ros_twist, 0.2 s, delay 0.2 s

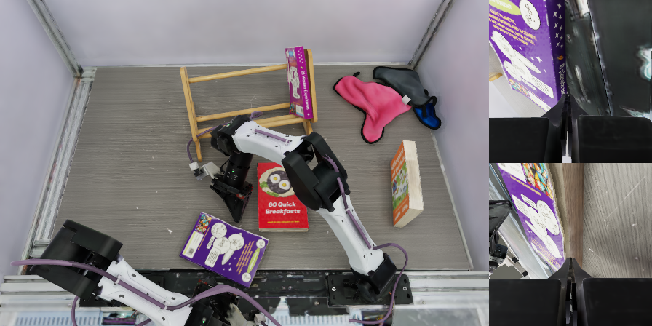R 182 24 41, -63 31 -71, 63 -34 -70, 0. L 17 83 29, 58 -27 -77, -70 31 -64, 0. Camera -173 -11 966, 49 1 -87, -1 -100 -2

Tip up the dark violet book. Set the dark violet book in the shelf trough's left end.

right_twist: {linear: {x: -0.002, y: -0.001, z: 0.002}, angular: {x: 0.00, y: 0.00, z: 0.00}}
right_gripper: {position: 0.000}
left_twist: {linear: {x: 0.000, y: 0.000, z: 0.000}, angular: {x: 0.00, y: 0.00, z: 0.00}}
left_gripper: {position: 0.000}
